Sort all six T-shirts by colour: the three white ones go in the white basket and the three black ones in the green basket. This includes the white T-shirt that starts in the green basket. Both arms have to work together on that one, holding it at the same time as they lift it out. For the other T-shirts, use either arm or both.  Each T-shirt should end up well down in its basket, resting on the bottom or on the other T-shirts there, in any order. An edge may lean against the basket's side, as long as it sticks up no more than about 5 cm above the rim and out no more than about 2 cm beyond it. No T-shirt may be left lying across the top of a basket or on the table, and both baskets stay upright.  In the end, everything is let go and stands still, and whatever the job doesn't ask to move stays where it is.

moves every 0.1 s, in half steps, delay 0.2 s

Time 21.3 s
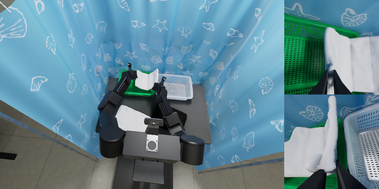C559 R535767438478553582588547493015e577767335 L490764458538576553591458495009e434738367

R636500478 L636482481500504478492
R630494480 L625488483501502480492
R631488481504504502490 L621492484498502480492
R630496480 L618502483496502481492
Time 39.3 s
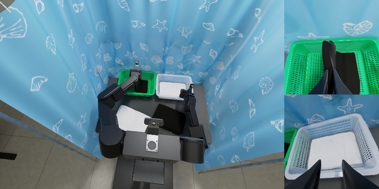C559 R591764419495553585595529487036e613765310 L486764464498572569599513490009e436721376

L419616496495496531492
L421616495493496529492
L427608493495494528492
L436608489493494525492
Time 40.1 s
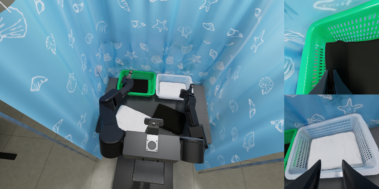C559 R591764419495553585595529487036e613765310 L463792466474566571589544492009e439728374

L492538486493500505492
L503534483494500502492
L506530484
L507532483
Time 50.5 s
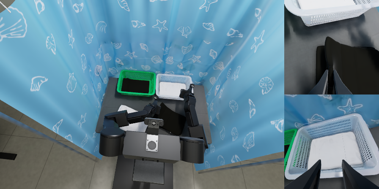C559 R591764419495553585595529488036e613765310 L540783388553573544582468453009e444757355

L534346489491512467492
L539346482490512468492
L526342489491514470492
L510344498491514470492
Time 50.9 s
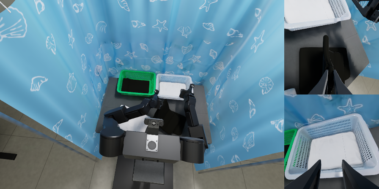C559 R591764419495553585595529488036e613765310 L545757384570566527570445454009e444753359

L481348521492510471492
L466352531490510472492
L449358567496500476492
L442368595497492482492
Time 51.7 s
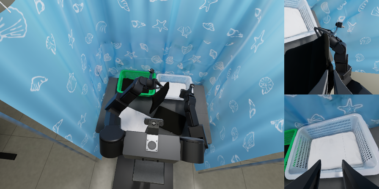C559 R591764419495553585595529488036e613765310 L536715399586549513550422461009e444740369

L450478613516462513492
L449482612515460514492
L449482612512460514492
L450480610511462516492
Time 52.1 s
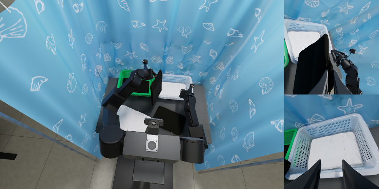C559 R591764419495553585595529488036e613765310 L528713422576552539564429470009e440731373

L454474613513462515492
L460472611513462515492
L470476587508470511492
L482476561506478508492
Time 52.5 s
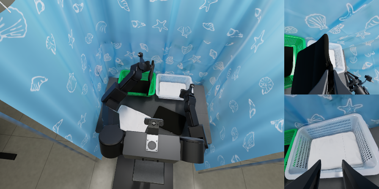C559 R591764419495553585595529488036e613765310 L519713443557556560577438484009e441724376

L481476535506488505492
L483474517506496501492
L487472506507498500492
L489472505506498501492
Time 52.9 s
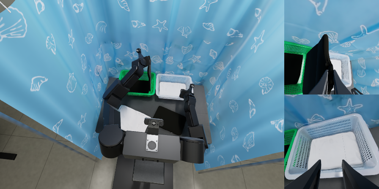C559 R591764419495553585595529488036e613765310 L515713453546558567581442494009e444719379

L491474504
L489472505507498500492
L489472505507498500492
L489474505507498500492
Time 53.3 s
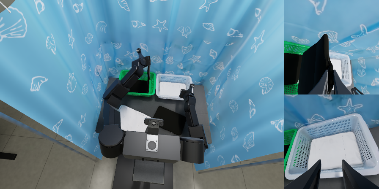C559 R591764419495553585595529488036e613765310 L515713453547558567581442493009e444719379

L489474505506498501492
L492480503
L498490501
hold
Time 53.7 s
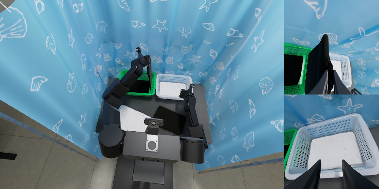C559 R591764419495553585595529488036e613765310 L514711454546557568582443493009e443718379

hold
hold
hold
hold
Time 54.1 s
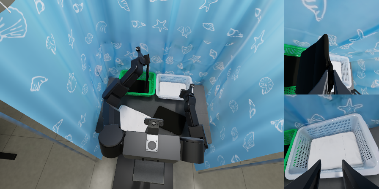C559 R591764419495553585595529488036e613765310 L514710454546557569582443493009e443717379

hold
hold
hold
hold
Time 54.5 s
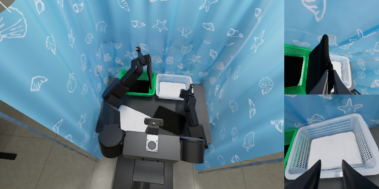C559 R591764419495553585595529488036e613765310 L514710454546556569582443493009e443717379

hold
hold
hold
hold
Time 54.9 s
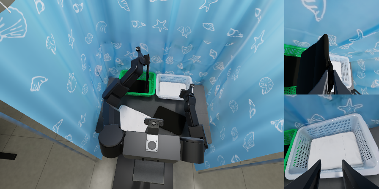C559 R591764419495553585595529488036e613765310 L514710454546556569582443493009e443717379

L501518502500500503492
L505538504499502506492
L526568506494504509492
L546586510491504511492
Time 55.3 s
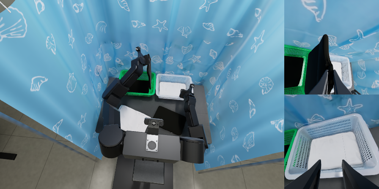C559 R591764419495553585595529488036e613765310 L515711454546556569582444491009e445718379

L567584512491504511492
L583574508491504511492
L553554507493502507492
L522540507493502505492
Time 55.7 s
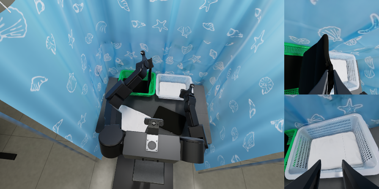C559 R591764419495553585595529488036e613765310 L523724456543561566586450491009e449721379

L495528511
L494530512496498505492
L470542509497498510492
L444552510499498516492
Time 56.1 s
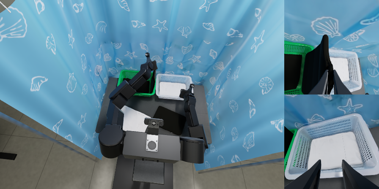C559 R591764419495553585595529488036e613765310 L528729456542564564587452490009e454722380

L419560510499498523492
L416558510500498524492
L427554507502500528492
L433554505502500530492
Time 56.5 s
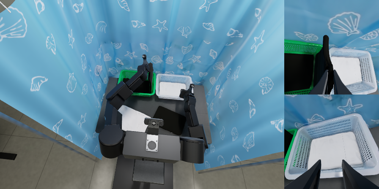C559 R591764419495553585595529488036e613765310 L516740459532569565593465491009e448722378

L426564506501498533492
L417570507501498536492
L411580506499498537492
L405584508500496539492
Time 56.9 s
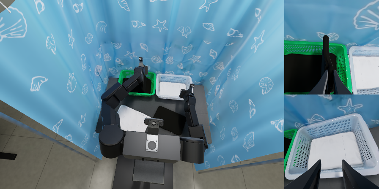C559 R591764419495553585595529488036e613765310 L505748460519572567598484489009e441722377

L405588508499496537492
L407592507498496536492
L408592508499496533492
L411594506499496533492
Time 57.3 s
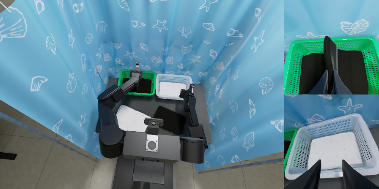C559 R591764419495553585595529488036e613765310 L490761461501572569599510489009e436722375

L413598505497494531492
L417600504498494528492
L423594502498494526492
L432586501497494524492
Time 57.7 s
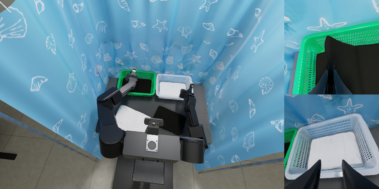C559 R591764419495553585595529488036e613765310 L474779463485568571594532489009e435726374

L450568501497496519492
L466556500498496514492
L477540499499496508492
L479530498497496507492
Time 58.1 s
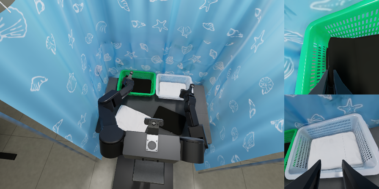C559 R591764419495553585595529488036e613765310 L464790464475566571590543491009e437729373

L487518499
L493512497
L496510498
L496510498
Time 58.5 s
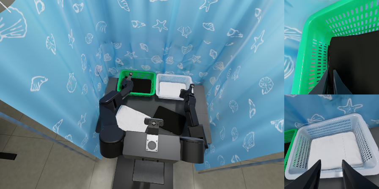C559 R591764419495553585595529488036e613765310 L462794464473565571588546492009e438731373

L496510498
L496510498
L498508497
L499506498
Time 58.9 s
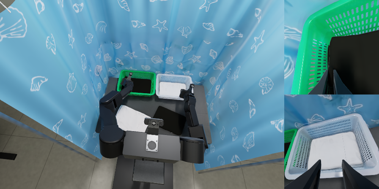C559 R591764419495553585595529488036e613765310 L462794464472565570588546492009e438731373

L499504498
hold
hold
hold
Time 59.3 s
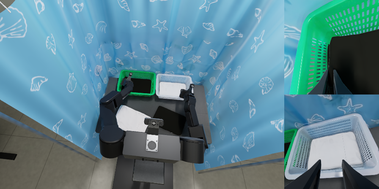C559 R591764419495553585595529488036e613765310 L461795464472565570588547492009e439731373

L500498500500500500514
L500496500500500500512
L521464492499502488518
L544432486498502477509
L568404482501504467511
L574390480505502465507
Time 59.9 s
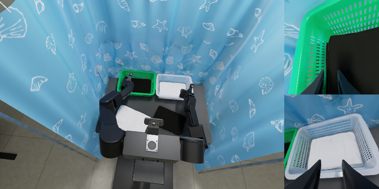C559 R591764419495553585595529488036e613765310 L464794462474568568590544491025e437731372

L590408464505506469512
L597436444504510475509
L599466428502510482512
L595488419502510486508
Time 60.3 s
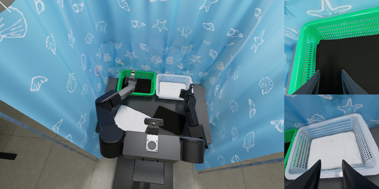C559 R591764419495553585595529488036e613765310 L477779455487572569596526491038e432729371

L595502416502512489511
L605506409499514488507
L607506408499516488509
L601510410501516487506
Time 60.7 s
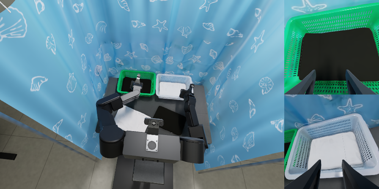C559 R591764419495553585595529488036e613765310 L494777439495572570598517489053e434734369

L592522409499516488507
L588532406496516488500
L584536407498516490500
L581538409498516490500
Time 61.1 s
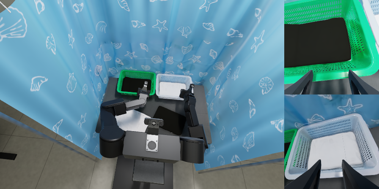C559 R591764419495553585595529488036e613765310 L509781424505572569598512482060e440740367

L576544410496518491500
L572548411496518491500
L567550411494518492500
L566550410494516492500
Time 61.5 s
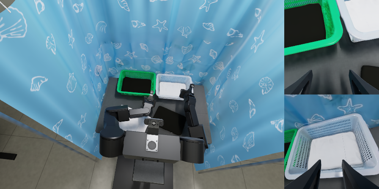C559 R591764419495553585595529488036e613765310 L523790408515572568596506472061e447750362

L560542422497514492500
L554538431495514493500
L535524456498510497500
L519516475
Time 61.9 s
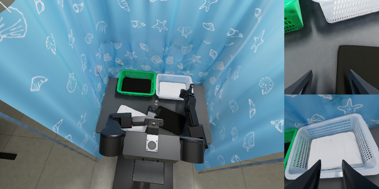C559 R591764419495553585595529488036e613765310 L535800392526573563592500462061e452759355

L507504493
L505502497
Le500506493
hold
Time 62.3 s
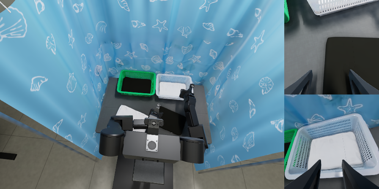C559 R591764419495553585595529488036e613765310 L538803387528573562591499459061e454762352

hold
L502498503
L502496503
L501496504
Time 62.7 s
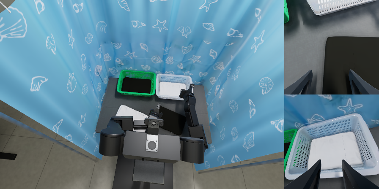C559 R591764419495553585595529488036e613765310 L538803386528573563591500459061e454763351

hold
hold
hold
hold
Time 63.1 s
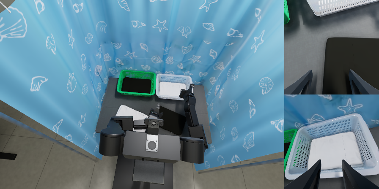C559 R591764419495553585595529488036e613765310 L538803387528573563591500459061e454763351

L500504500
L500512500
L497514500
L495520496
L495522493
L494520495
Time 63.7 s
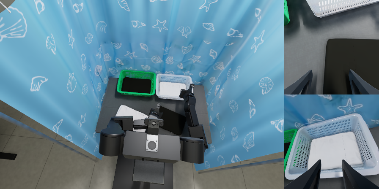C559 R591764419495553585595529488036e613765310 L539804388529572563591500459061e454763351

L495520493
L497522495
L495522496
L495522493
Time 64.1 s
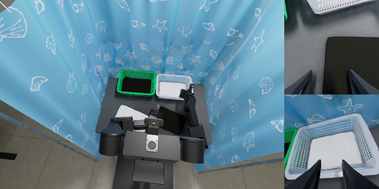C559 R591764419495553585595529488036e613765310 L538806388529572563591500459061e454764350

L498520494
L498518494
L498520494
L498520494
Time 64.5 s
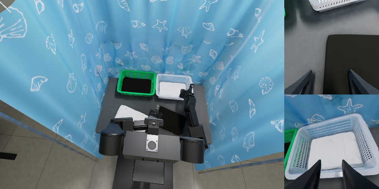C559 R591764419495553585595529488036e613765310 L538809388529572563591500459061e454765348

L498520494
L497524492
L500500500500500500500
L500500500
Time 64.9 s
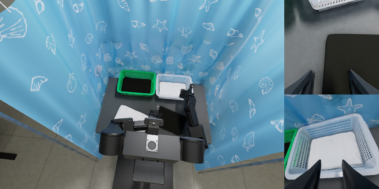C559 R591764419495553585595529488036e613765310 L538810388529571564591499459061e454765348

hold
hold
L500506500500500500460
L500512500500500500460
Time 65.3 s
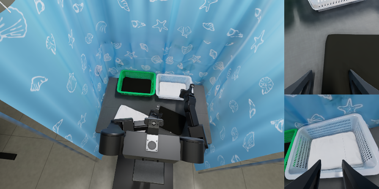C559 R591764419495553585595529488036e613765310 L539810388530571564591499459061e454766347

L497516500500500500460
L497514495498500501472
L499512488497502502489
L498510490498500501491
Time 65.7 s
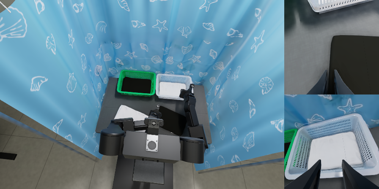C559 R591764419495553585595529488036e613765310 L539810390530570565591499459010e455766347

L498510490498500501491
L499510488497500500491
L499510488
L499510491
L499510491
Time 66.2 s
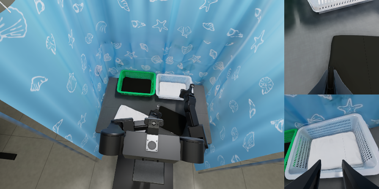C559 R591764419495553585595529488036e613765310 L539811390530570565591499459009e455766347

L499510491
L498510490
L499510491
L499496491496502498491
L496486491495502496491
L496450491489504488491
L494416499489506481492
L495378511492508474492
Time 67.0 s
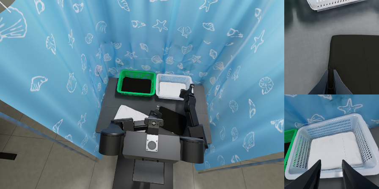C559 R591764419495553585595529488036e613765310 L539810388531572561591496458009e454765347

L497356519492508471492
L504346517493506469492
L508346511493506469492
L522348500490508468492
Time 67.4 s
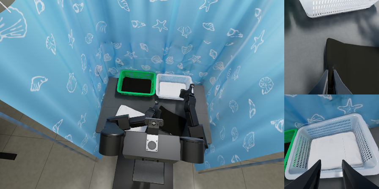C559 R591764419495553585595529488036e613765310 L540792386545574550587477456009e447762351

L528348495491508470492
L533346491493508469492
L541340486490508465492
L523342494490508465492
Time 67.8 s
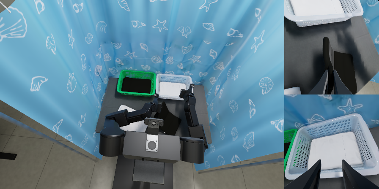C559 R591764419495553585595529488036e613765310 L543769383560571537579456457009e446757356

L507344503490508465492
L477346523490504465492
L465346530491506462492
L448352558494498467492
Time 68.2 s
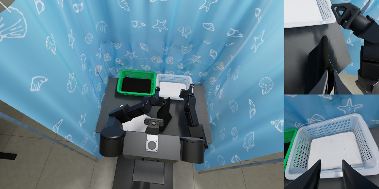C559 R591764419495553585595529488036e613765310 L546744381576561523565435461009e451754360

L441360576496492473492
L443388603505482487492
L445420627512472499492
L450460628514466512492e457422543
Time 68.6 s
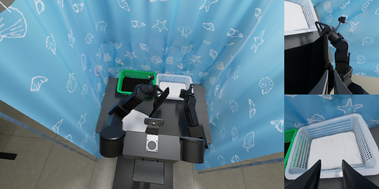C559 R591764419495553585595529488036e613765310 L537716393587546519550420466009e448746365

L449474629518462519492e456422538
L451486618517466525492
L453486618516466523492
L452486616514466524492
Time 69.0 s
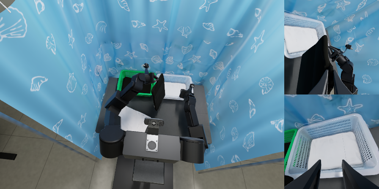C559 R591764419495553585595529488036e613765310 L530713413577551539562427471009e444736372

L448480622517464525492
L453478618516466526492
L458480617513466525492
L464478596511472519492
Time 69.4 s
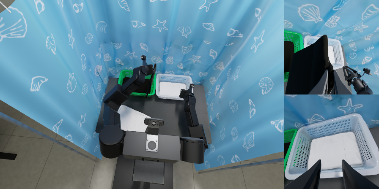C559 R591764419495553585595529488036e613765310 L523713435557557558579441480009e444725376

L474478572508480514492
L482480537506490508492
L483476517505494504492
L487474506507498500492
